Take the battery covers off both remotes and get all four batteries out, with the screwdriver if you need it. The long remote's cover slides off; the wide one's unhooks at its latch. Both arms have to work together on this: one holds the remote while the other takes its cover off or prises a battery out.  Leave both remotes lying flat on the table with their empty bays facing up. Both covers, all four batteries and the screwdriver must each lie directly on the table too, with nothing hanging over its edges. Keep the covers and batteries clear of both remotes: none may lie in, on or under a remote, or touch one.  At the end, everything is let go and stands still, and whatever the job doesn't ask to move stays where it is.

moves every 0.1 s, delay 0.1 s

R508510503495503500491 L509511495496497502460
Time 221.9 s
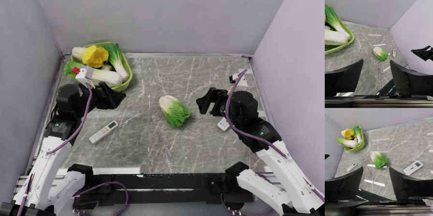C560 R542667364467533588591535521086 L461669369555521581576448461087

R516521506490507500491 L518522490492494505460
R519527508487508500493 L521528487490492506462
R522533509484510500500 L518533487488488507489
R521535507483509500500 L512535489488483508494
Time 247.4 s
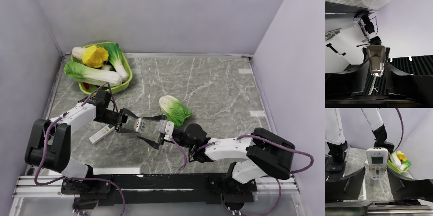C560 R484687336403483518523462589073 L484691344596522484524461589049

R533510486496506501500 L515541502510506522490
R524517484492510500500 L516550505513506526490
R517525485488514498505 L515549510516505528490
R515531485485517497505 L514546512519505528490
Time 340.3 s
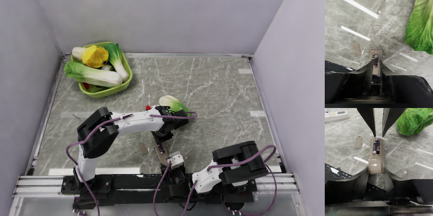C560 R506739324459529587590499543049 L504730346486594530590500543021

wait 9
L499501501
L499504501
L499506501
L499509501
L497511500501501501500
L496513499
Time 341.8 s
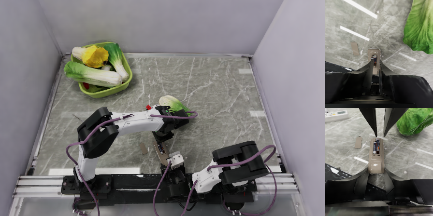C560 R506739324459529587590499543049 L505730347488594532590497543021

L494516498500501503500
L492518497500501504500
L490519497500502504500
L490520496500502505500
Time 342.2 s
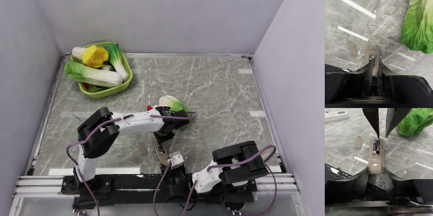C560 R506739324459529587590499543049 L506731347489594532590496543021

L490517497500502505500
L491513498500501504500
L491512498500501504500
L490511497500501504500
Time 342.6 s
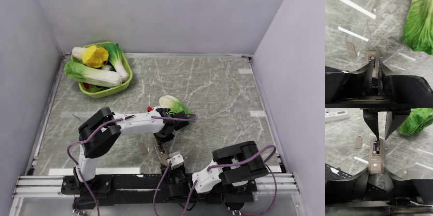C560 R506739324459529587590499543049 L506733347489594533591496542021

L489511497499501504500
L489511497499501505500
L490509497499501504500
L492507498499500504500
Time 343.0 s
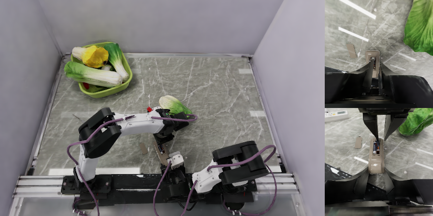C560 R506739324459529587590499543049 L505733347489594533591496542020

L492507498499500503500
L492507498499500503500
L492507498499500503500
L492507498499500503500
L492507498499500504500
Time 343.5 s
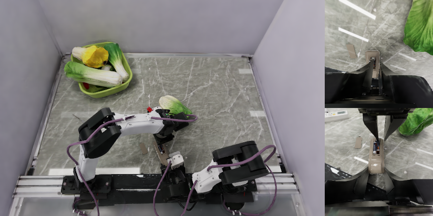C560 R506739324459529587590499543049 L505734347489594534591496541020

L492507498499500504500
L492507498499499504500
L492507498499499504500
L492507498499499503500
L492507498499499503485
L492507498498499503485
L493507498499499503490
L498507501
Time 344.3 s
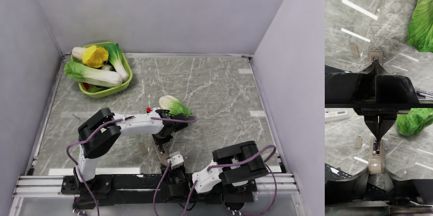C560 R506739324459529587590499543049 L503734346486594533591499540002

L499507500
L499506501
L498507501
L498507501
L498506501
L498506501
L498506501
L498507501
L498507501
L498506501
L498507501
L499506501
L499506501
L498507501
L498507501
L499503500
L500498500
L499499501496500499523
L499499502492501497523
L498500501488502496518
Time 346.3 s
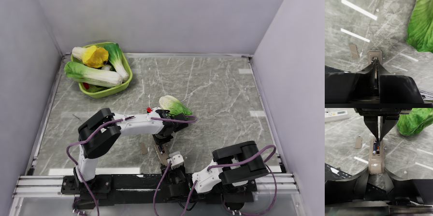C560 R506739324459529587590499543049 L504734347488593533592497540014

L492500499484503497500
L495499499487502497500
L499498496490502497500
L502498495493501497500
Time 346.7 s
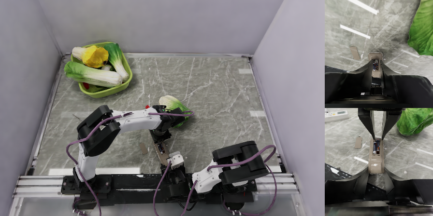C560 R506739324459529587590499543049 L502734348490596525593500538024

L503499496495500497500
L502500497496499498500
L502501498496499498500
L502502498496499498500
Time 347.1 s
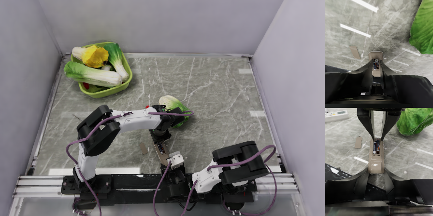C560 R506739324459529587590499543049 L502734347491597523593500537024

L502503498497499498500
L503503498497499497500
L504502499497499497500
L505501500497499497500
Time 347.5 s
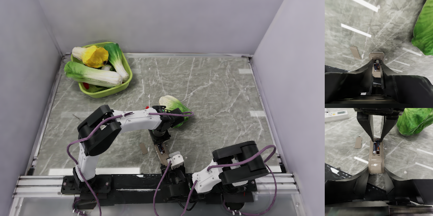C560 R506739324459529587590499543049 L502736347490597523593501537024

L504500499497499497500
L503500499497499497500
L503500499497499497500
L503500499497499497500
L503500499497498498500
L503500499498499498500
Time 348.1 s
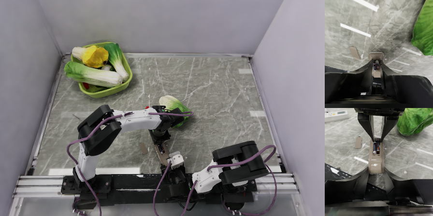C560 R506739324459529587590499543049 L502736347491597522593500537024

L503500499
L503499500
L502499499
L502500499
L502499499
L502499499
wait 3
L502500500500500499482
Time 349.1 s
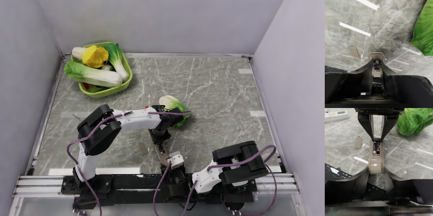C560 R506739324459529587590499543049 L502736347491597521593500537024

L502499500500500499482
L501500500500500500486
hold
hold
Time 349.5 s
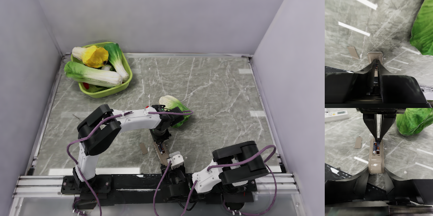C560 R506739324459529587590499543049 L503736347493597521593499537009

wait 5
L499498500
L499494500
L499491500
L499489500
L499485500
L499481501
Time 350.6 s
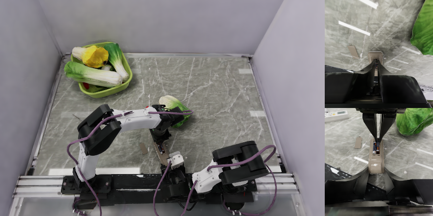C560 R506739324459529587590499543049 L503735346493598520593499538009

L499477502
L500475502
L493470493498500497492
L487466483495500495492
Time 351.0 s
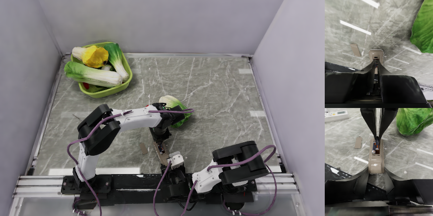C560 R506739324459529587590499543049 L502733346491598518593502538009

L483476477493500494492
L480488474493500493492
L478505474492500494492
L481515477491500493492
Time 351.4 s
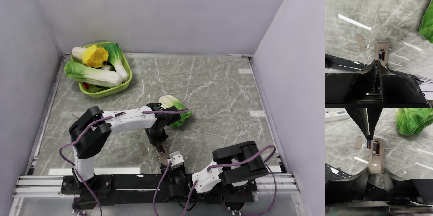C560 R506739324459529587590499543049 L497730337493599508593503538009

L491508488495499492492
L497504493498500491492
L501500496500501490492
L498501495499501490492
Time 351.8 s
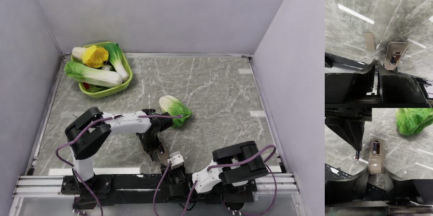C560 R506739324459529587590499543049 L493736332494600500592505539009

L497502495499501492492
L498500498500501492492
L500498499501501493492
L500496500501501493492
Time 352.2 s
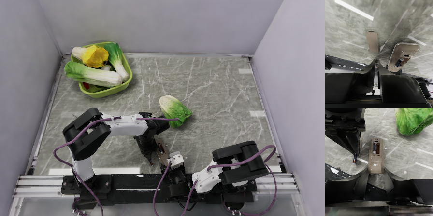C560 R506739324459529587590499543049 L491740329497600495592504540009

L501496503502501493492
L501498504503502494492
L501499505503502495492
L502497505504502495492
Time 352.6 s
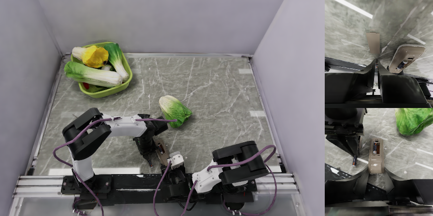C560 R506739324459529587590499543049 L491741328499600494592503540009

L502496505503502496492
L501496505503502496492
L500496504503501496492
L500496504503501496492
L500496504503501496492
L501496504503501497492
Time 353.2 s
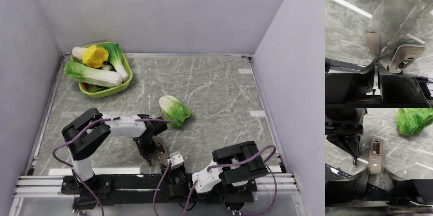C560 R506739324459529587590499543049 L491742328501600494592501540009

L501496505503501498492
L501496504
L500496502
L499497501
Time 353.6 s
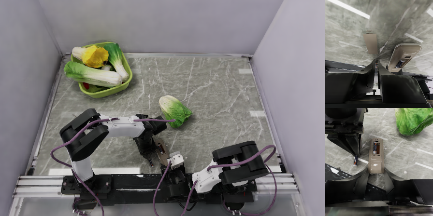C560 R506739324459529587590499543049 L492741329504600497592497539009

hold
hold
L498500500
L498500500
hold
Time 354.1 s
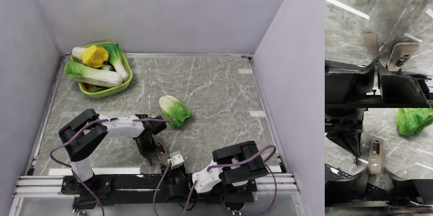C560 R506739324459529587590499543049 L492741329504600497592497539009

L499500500499500501514
L499500499499500501513
L500500500500500500512
hold
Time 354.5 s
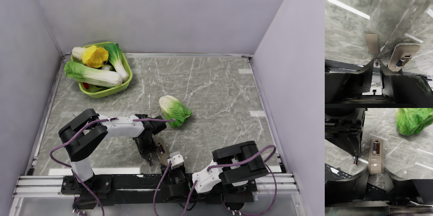C560 R506739324459529587590499543049 L491741329503600497592498539021

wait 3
L501498500
L501496500
L501494500
L501492500
L502490501
L502488501
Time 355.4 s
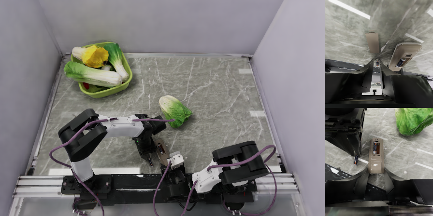C560 R506739324459529587590499543049 L490740328503600496592499539021

L505484503
L507480504502500500500
L508477505503500500500
L508477504504500501500
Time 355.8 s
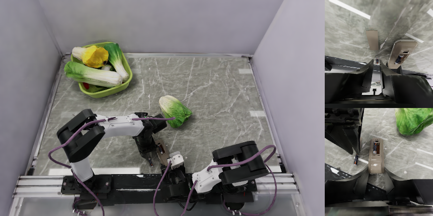C560 R506739324459529587590499543049 L491737329503600497592499539021

L506477503503500501500
L506477502503500502500
L516481507507500504500
L523485510511500505500
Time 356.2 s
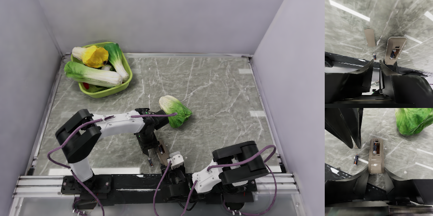C560 R506739324459529587590499543049 L493731332502600500592498538021

L527490513513499506500
L522499512511498508500
L514507511509497509500
L510509509508497508500
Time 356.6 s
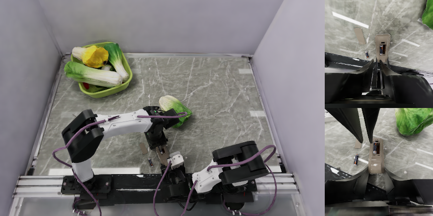C560 R506739324459529587590499543049 L501727336499599512593497536021

L509509507507497506500
L509507505506498504500
L507509504504498503500
L505511502502498502500
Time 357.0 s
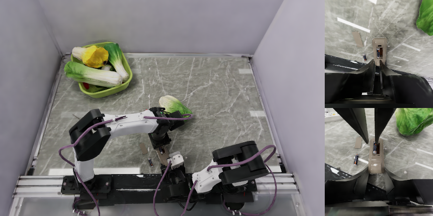C560 R506739324459529587590499543049 L503728337495598517593498536021

L505513501
L505514501
L505513501
L504511500
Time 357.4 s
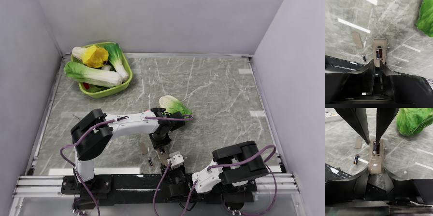C560 R506739324459529587590499543049 L503729338494598518593499537021

L503511499
L502510499
L502511499
L502511499
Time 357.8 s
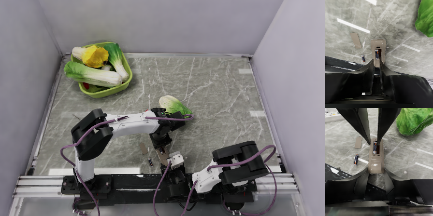C560 R506739324459529587590499543049 L504730338495598518593498537021

L501510498
L501506498
L500502498
hold
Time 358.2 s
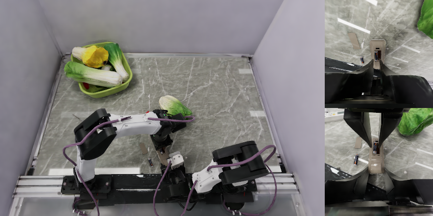C560 R506739324459529587590499543049 L504732338494598518593499538021

L498501500
L498501500
hold
hold
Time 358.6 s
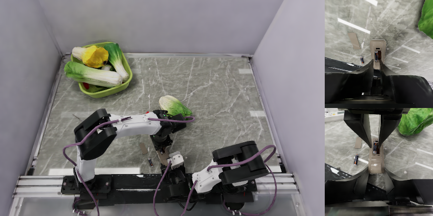C560 R506739324459529587590499543049 L504732338493598519592499538021

hold
L499501500
L498503499
L498505499
L498505499
L501505501
L502505501
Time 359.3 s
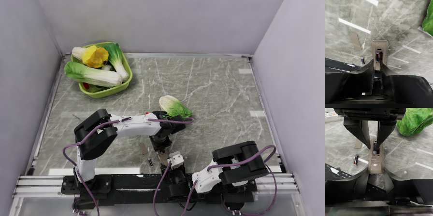C560 R506739324459529587590499543049 L503734337492598518592500538021

L503505502
L503507502
L502505501
L501503501
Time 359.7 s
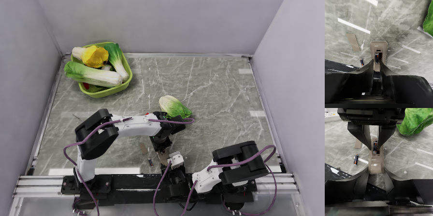C560 R506739324459529587590499543049 L504735338493598518592499538021

hold
hold
L500500500500500500485
L500500500500500500485
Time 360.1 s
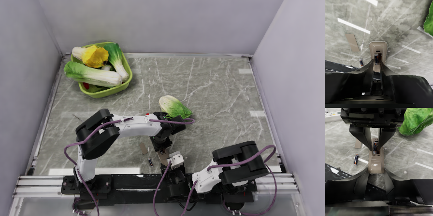C560 R506739324459529587590499543049 L504736338493598518592499538017

L500500500500500500489
hold
hold
hold
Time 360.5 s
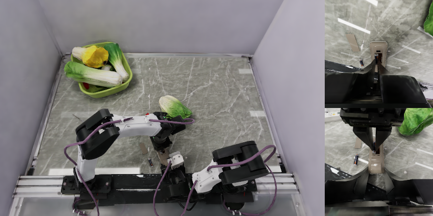C560 R506739324459529587590499543049 L504736338493598519592499538009

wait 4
L500498500
L500495500
L500492500
L500489500
L500484500
L501480500
L501476500
L501472501
L495468511500498499492
L488465521499496498492
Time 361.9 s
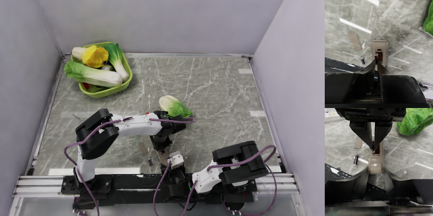C560 R506739324459529587590499543049 L503734337491598517592502538009

L481473530498495498492
L475482537497494497492
L475491536496494496492
L484493525496497496492
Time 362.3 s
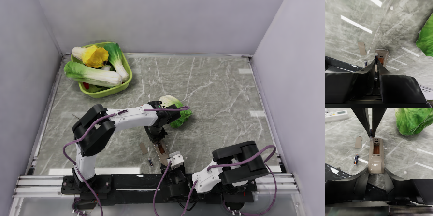C560 R506739324459529587590499543049 L497731346488598515589504546009

L488500521499501496492
L491505519501505496492
L491509519502506497492
L489510519502505498492
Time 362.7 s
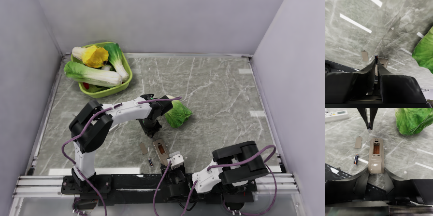C560 R506739324459529587590499543049 L492732353489598514588503548009

L492509518503505498492
L495506513502504498492
L496507510502504499492
L497507509503504499492
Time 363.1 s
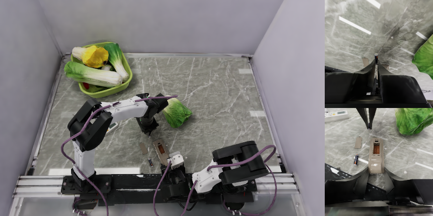C560 R506739324459529587590499543049 L489735357491598516589501545009

L497508509503504500492
L496509509503503500492
L497508509502502500492
L497508507
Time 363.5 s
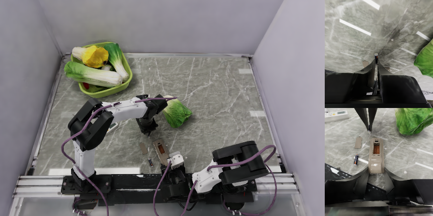C560 R506739324459529587590499543049 L488738358491598518591500543009

L498506506
L498504505
L498501504
L498500504
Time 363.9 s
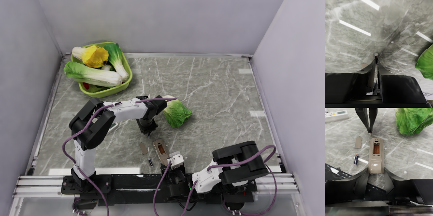C560 R506739324459529587590499543049 L488740359492598518591500542009

L497500504
L497499503
L498499503
L498500502
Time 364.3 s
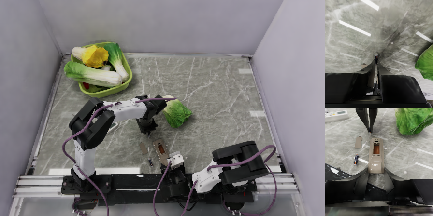C560 R506739324459529587590499543049 L488740359492598518591500542009

hold
hold
hold
hold
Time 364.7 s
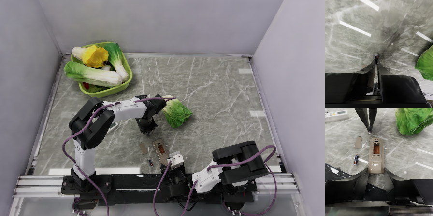C560 R506739324459529587590499543049 L488740360492598519591500542009

hold
R500500500500500500529 L500500500500500500514
R500500500500500500529 L500500500500500500513
R500500500500500500525 L500500500500500500512
hold
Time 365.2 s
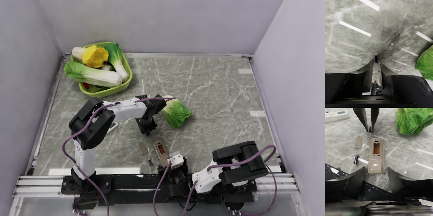C560 R506739324459529587590499543077 L488740360492598519591500541021

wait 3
R501498500 L500499500
R501496500
R501493500 L500498500
R501492500 L500498500
R500490500 L500497500
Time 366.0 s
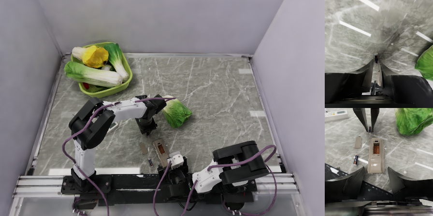C560 R506739324459529586590498543077 L488740360492598519591500541021

R498489500 L501497500
R498486500 L501495500
R497483500 L501493501
R496480500 L501491501
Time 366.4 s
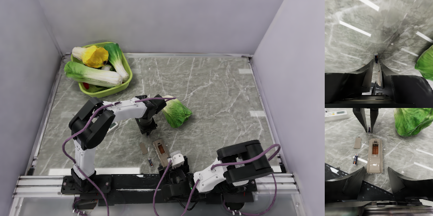C560 R507738324460530586590497543077 L488740360492598519591500541021

R495479500 L501489501
R495473499 L501484501
R496467499499501502500 L502479501
R497462499 L503473502
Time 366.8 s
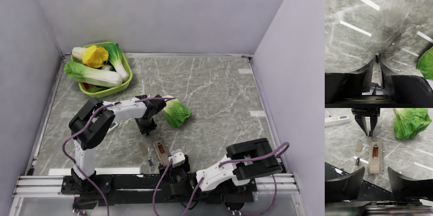C560 R507732324459530586590498543077 L487740359490598517591502541021

R499460499498501502500 L505468504502500498500
R500465508492504504500 L502464505503503497500
R501471516486506507500 L497462504503505497500
R500474524481508511484 L490467503503509497500
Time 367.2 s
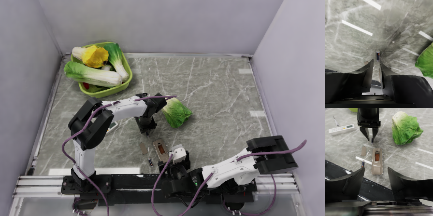C560 R506721325460533586591504541077 L486736359490598517592503540021

R498475524478507513484 L486473503502513497500
R495475522476505514488 L483480501501516497500
R492475520476504514500 L480488497500517498500
R491475519475504515500 L480491495499518498540
